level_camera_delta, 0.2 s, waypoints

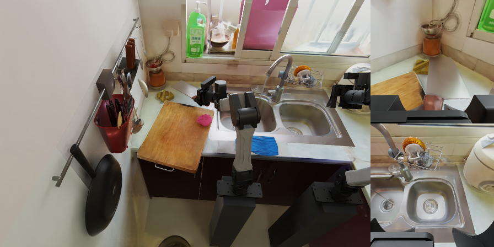R 703 721 732, 8 65 76, 100 -2 -9, 73. L 69 858 931, -68 29 67, 70 1 71, 37. Camera 963, 0 75 66, 100 0 0

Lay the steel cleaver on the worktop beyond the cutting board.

R500500500 L520464567518479495463
